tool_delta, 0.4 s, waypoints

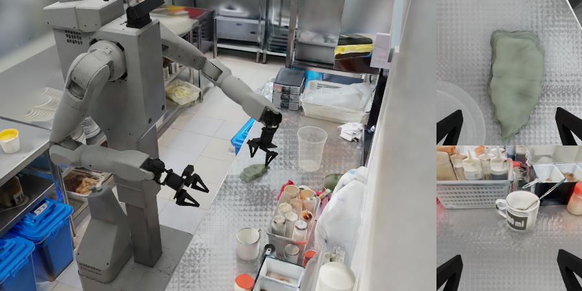R -65 1121 1286, 87 36 -35, -37 0 -93, 89. L 195 1225 1673, -25 94 -23, -65 1 76, 90. Camera 1302, 0 56 83, 100 0 0

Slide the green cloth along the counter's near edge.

R498500500500500500499 L495503555498501502500
